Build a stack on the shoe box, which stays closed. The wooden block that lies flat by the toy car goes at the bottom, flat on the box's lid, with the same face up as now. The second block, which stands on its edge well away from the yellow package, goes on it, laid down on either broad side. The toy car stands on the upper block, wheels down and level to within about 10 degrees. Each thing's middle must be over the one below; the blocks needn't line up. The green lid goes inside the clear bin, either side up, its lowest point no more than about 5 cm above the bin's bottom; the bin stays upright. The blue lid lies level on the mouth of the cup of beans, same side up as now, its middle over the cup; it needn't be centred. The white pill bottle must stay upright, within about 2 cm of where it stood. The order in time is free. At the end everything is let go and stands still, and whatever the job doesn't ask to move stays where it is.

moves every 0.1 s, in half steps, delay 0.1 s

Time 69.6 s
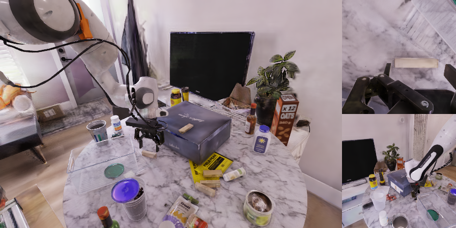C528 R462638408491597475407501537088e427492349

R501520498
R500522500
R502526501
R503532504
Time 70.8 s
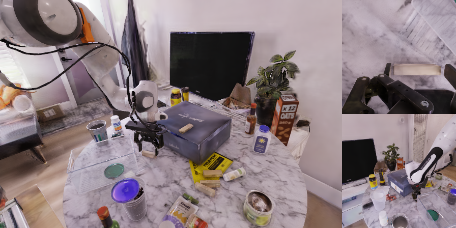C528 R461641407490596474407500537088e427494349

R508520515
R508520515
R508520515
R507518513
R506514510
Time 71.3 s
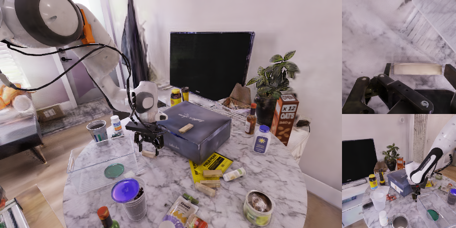C528 R461643407491596475407501537088e427495350

R505508507
R504502505
R503498504
R500496500
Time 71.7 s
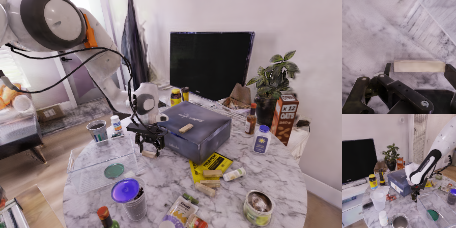C528 R462644409491597476407501537088e428496351

R499496497
R498496495
R498498495
R498498495
R497498496
R497498496
R497498496
R497498496
R497498496
R497498496
R497498496
R497498496
R497498496
R499498497
hold
R498496499502498501472
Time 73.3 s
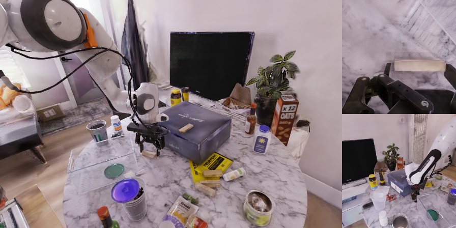C528 R462644409491597475407501537088e428496351

R498496499502498501472
R498496499502498501475
R498496499502498501484
R498498499502498501485
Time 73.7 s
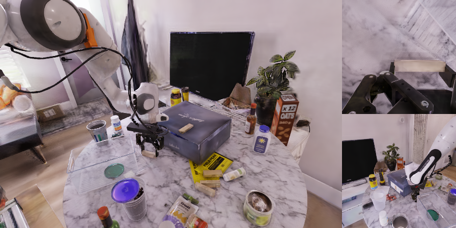C528 R462644408491596475407501537075e428496350

R500498500502498501485
hold
hold
hold
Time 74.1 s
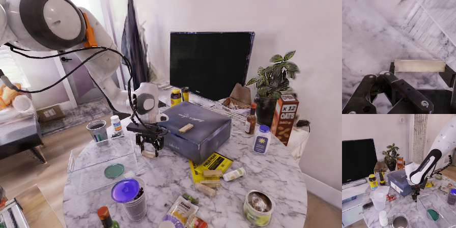C528 R462644408491596475407500537075e428496350

hold
R497486496
R496470491
R496448491503498499490
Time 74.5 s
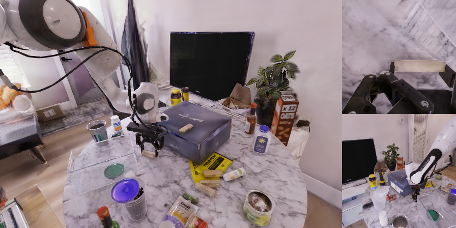C528 R462643408491597476407500536075e428494349

R499430493506496501490
R507416495519490503490
R515410497530484506490
R521404497538480508490
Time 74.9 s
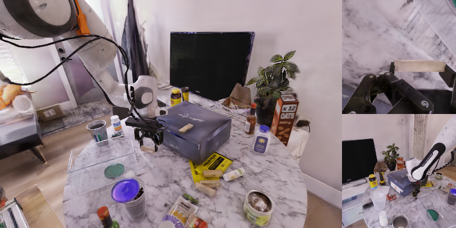C528 R463633409492598483405497531075e428487344

R522400496544478511490
R520398497546476512490
R519398498548476511490
R518398500548476511490
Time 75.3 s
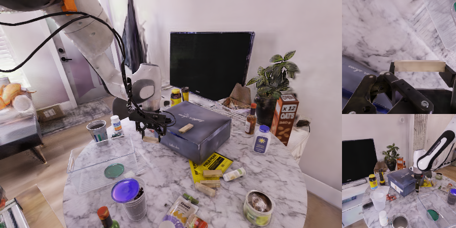C528 R468618409487599504402487517075e430476332

R518400500548476511490
R519400503548474511490
R522402505549474509490
R525402508549474509490
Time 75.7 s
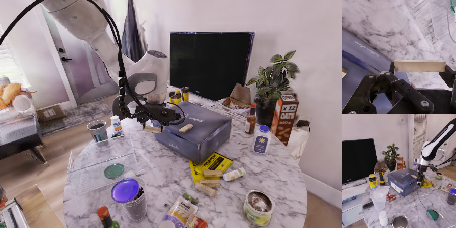C528 R471604410480595525402480499075e431468319

R524402510549476509490
R525400513548474511490
R528398516550474512490
R539400520550472512490
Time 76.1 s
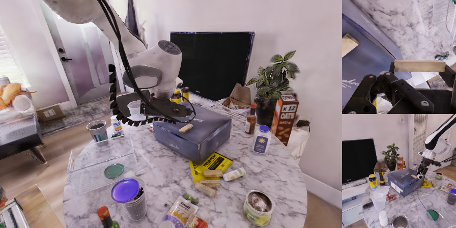C528 R476591409473586543404479481075e432465310

R551402528552472513490
R570422538554474514490
R586444543557474516490
R594484550558474518490
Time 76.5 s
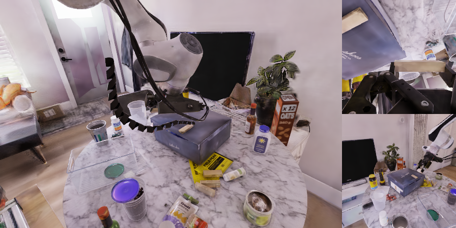C528 R483579408463574556409482463075e436466305

R596520553560474519490
R594550554562474520490
R591568555562474520490
R571552550547482517490
